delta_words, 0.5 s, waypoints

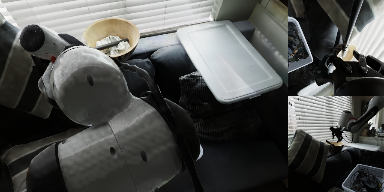R -295 594 575, -4 80 60, -38 -57 73, 69. Camera 1179, 0 85 53, 100 0 0

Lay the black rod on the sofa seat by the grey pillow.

R left 7 up 5 away 18 tipaway 2 cw 2 close 1
